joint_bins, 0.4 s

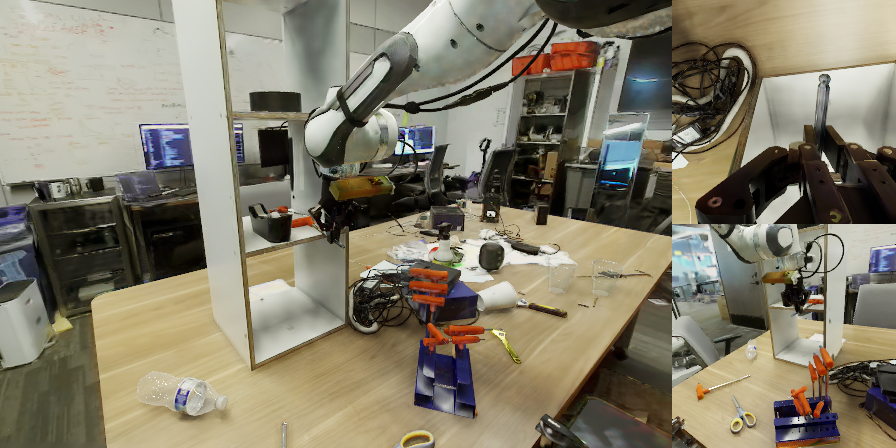R joints 8 24 -9 -100 1 136 5, 708 -3 323, 19 -4 -98, 10 99 -2, 9. Camera 80 429 587, 78 -55 -29, -58 -82 -1

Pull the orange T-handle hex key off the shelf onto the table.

130 101 126 88 123 141 128 1
